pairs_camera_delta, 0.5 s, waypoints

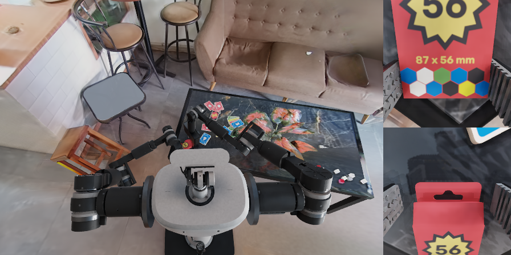R 3 91 1447, 2 55 83, 51 71 -48, 72. L -84 138 1423, 19 45 87, 52 71 -47, 61. Camera 1290, -3 -54 -84

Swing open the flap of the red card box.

R: position x=-3 y=+4 z=+4 rotation rx=+0.1 ry=+0.1 rz=+0.0 grip=+1 | L: position x=-2 y=+2 z=+1 rotation rx=-0.4 ry=-0.5 rz=+0.0 grip=-41
